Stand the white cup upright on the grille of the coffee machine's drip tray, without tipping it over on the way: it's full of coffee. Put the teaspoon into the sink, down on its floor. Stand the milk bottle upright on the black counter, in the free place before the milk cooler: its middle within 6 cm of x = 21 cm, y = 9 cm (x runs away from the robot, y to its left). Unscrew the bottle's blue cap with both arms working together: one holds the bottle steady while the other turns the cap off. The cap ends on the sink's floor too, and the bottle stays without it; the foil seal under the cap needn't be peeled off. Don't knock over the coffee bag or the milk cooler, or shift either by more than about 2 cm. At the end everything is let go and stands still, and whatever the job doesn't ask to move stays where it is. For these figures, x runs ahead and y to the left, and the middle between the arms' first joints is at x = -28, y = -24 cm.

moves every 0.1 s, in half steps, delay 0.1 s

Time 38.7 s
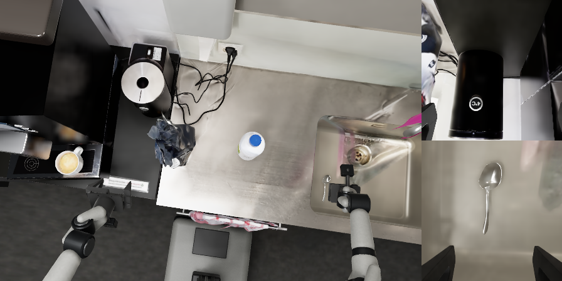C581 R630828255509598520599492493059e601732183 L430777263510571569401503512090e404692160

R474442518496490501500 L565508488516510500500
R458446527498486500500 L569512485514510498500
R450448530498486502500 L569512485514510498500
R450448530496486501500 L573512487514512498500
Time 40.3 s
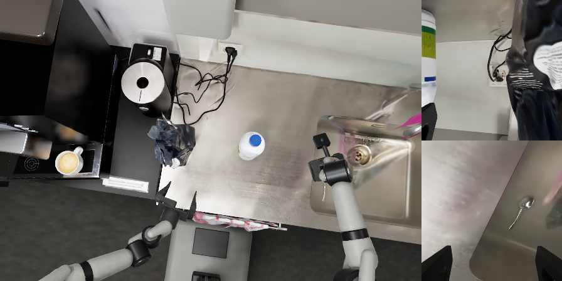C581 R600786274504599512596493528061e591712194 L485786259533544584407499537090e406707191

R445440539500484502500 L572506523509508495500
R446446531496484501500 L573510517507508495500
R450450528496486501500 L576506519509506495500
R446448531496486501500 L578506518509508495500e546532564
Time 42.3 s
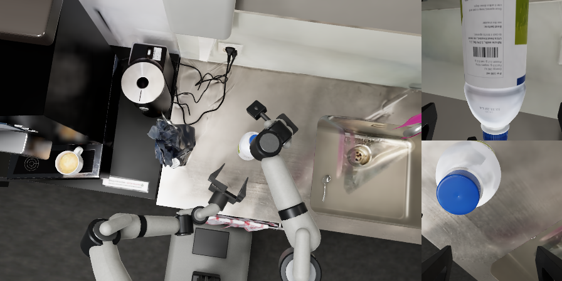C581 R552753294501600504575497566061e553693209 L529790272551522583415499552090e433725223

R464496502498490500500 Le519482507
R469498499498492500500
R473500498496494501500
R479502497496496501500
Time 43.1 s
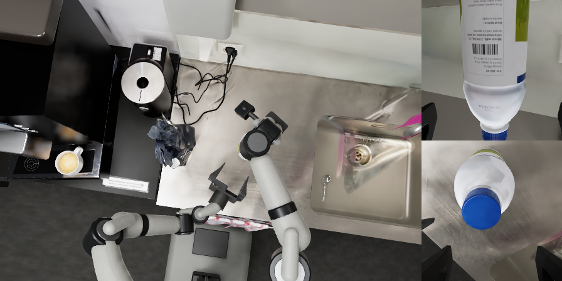C581 R545752295501600502570498572061e547692210 L529790272551521584414499552090e436724224

R488502498
R491502497
R491500497
R491500497
R493500497
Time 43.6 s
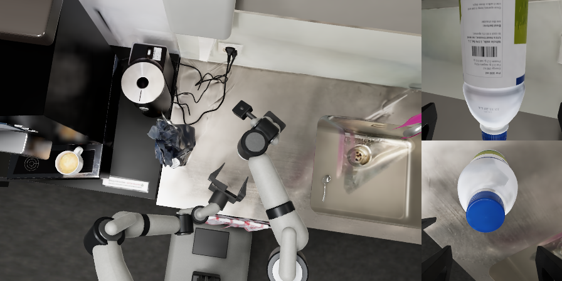C581 R544752295500600501569499573061e546692210 L529790272551521584415499552090e437722224

R494502499
R496502499
R496502499
hold
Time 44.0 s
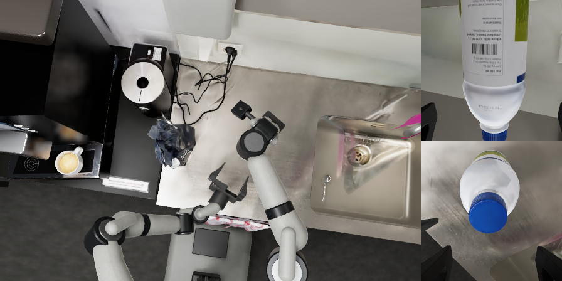C581 R544752295500600501569499573061e546692210 L529789272551521584414499552090e437722224

hold
L508504513
L516506526
L528510538
L541510544
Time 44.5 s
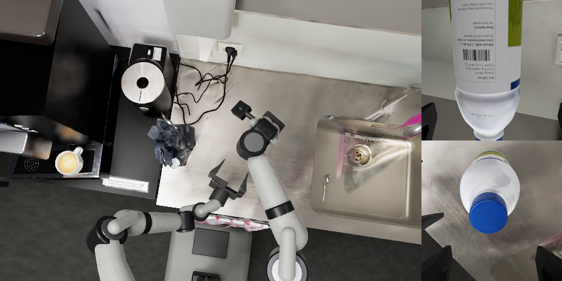C581 R543752295500600501568499573061e546692210 L529790277549521585414499550090e439723225

R498514500 L541512544
R498526498 L539514541
R498538498 L536516535
R500546498 L533514531
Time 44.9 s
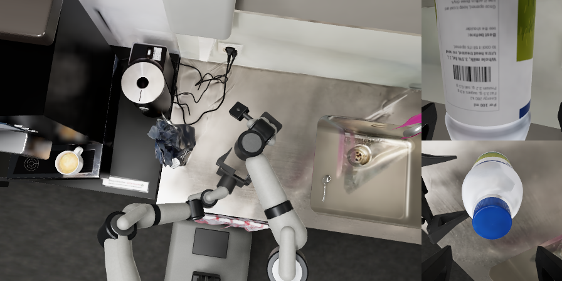C581 R542755294501600501567499574061e547693210 L536792287549520585414498551090e444727227

R506544501 L528514524
R506540501 L526512522
R504534501 L523512521
R506532501 L522512523
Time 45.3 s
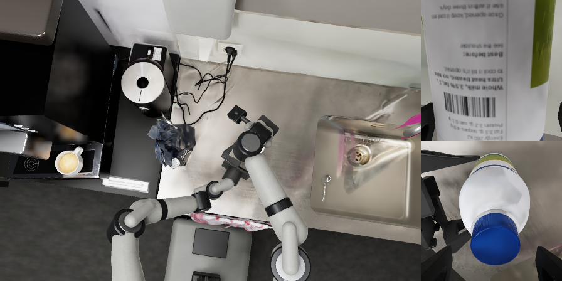C581 R542763294501600501567499574061e549696212 L541793293550520584414498551090e449731229

R506526501 L517512520
R506520501 L514510514
R504510501502502502460 L509508505498502500469
R506504501502502502460 L506506499498502500469
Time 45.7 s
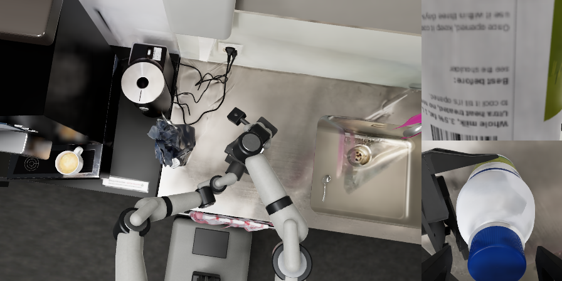C581 R542767294501600501567499574054e550699213 L544795297550520584414499551084e452733229

R509500503502504500473 L500506500498500502481
R504500501500502500483e494498499 L498506502498500502486
R504502499500502500483 L500506500498500502486
R502502500500502500483 L498506500498500500486
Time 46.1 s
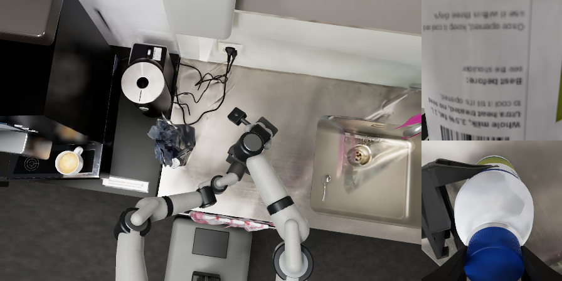C581 R542767294501600502568498574037e551698213 L545795297550520584414499552073e452733229

R502500500500488500490 L498506500
R502500500500474500490 L498504500
R502500500500458500490 L498504500
R502500498498448500490 L500504500
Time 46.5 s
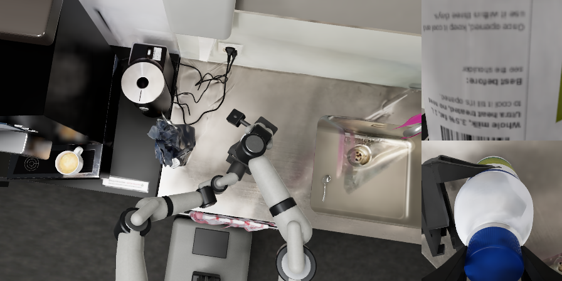C581 R542767295500600502559498581037e553698211 L545795297550520584414499552073e452733229

R502500498498440500490 L500504500
R502500498500438500490 L500504500
R502500498500436500490 L498504498
R502500498500434498490 L500504498
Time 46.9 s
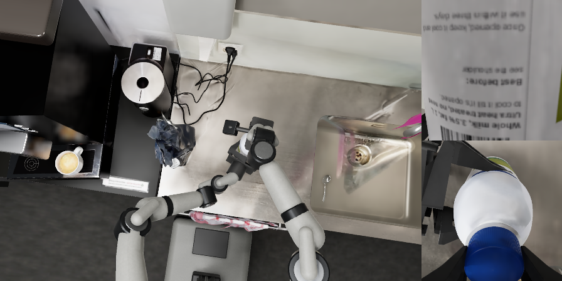C581 R542767295499600502520498598037e560696208 L545795297550521584414499552073e452734229

R501500496498432498490 L500504498
R501502496498432500490 L500504498
R501502496498432500490 L500504498
R501502496498434500490
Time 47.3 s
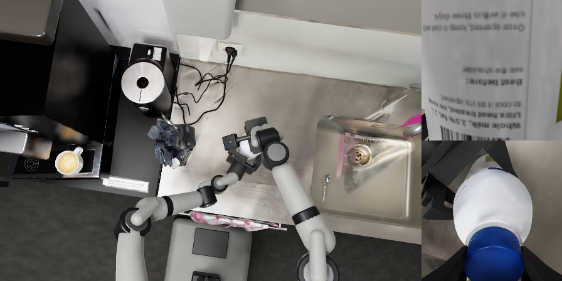C581 R541767295500600502472498596037e564697207 L545795297550521584414499552073e452734229

R501502496498434500490
R501506496498432500490
R499510496496438501490 L500504498
R497512494496444499490
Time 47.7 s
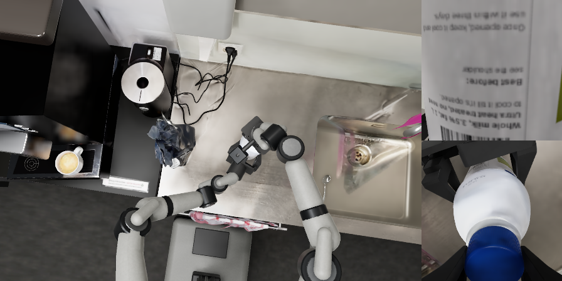C581 R541766295498600502431497572037e566700208 L545795297550521584414499552073e452734229

R497502494498468498490
R497490494498490498490
R500480498
R499474496e480482499
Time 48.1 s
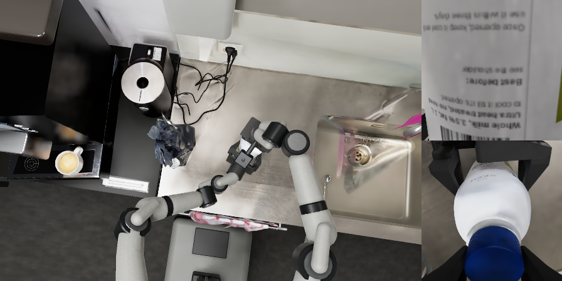C581 R540766295498600501419498559037e564702211 L545795297550521584414499552073e452734229

R497464496498504498490e479472495 L500504498
R496450499500512498490
R504444499500526500490 L498494500
R512446500502530500490 L498486500
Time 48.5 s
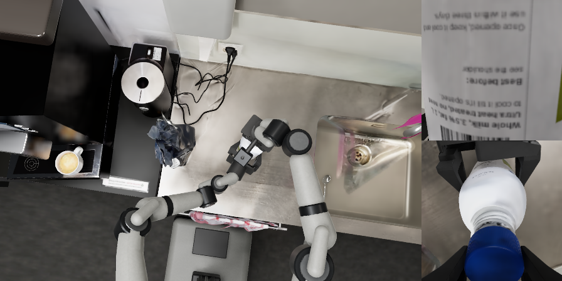C581 R540758294498600500424499565037e562698210 L545795297551521584415499552074e452733229

R516462498502520498490 L498486500
R528470498500524498490 L498474500
R536472498500532498490e494476485 L500460500
R536476500502526498490e492478485 L502456502
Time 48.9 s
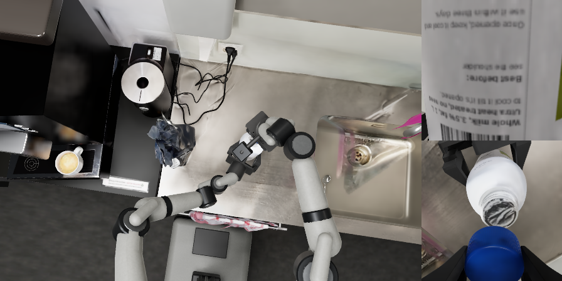C581 R543752294498600500438499578037e562694207 L544795296550524583414499551074e451732229

R523478505504516499490 L507456505506500497490
R513486504502512502490 L509452507508500497490
R516492502502512500490 L511450506510502496490
R518494501502512500490 L513446508509502495490
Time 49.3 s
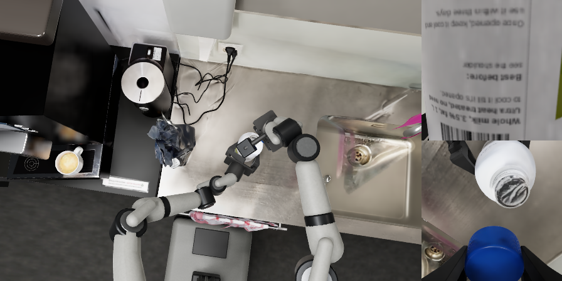C581 R547750294499600500448500585037e561691205 L542795296549527583414499551074e450730229

R514492502502508500490 L514446510509502493490
R504494501 L515448508509502493490
R500496502 L517448507509502493490
R500496502 L519448507509502493490
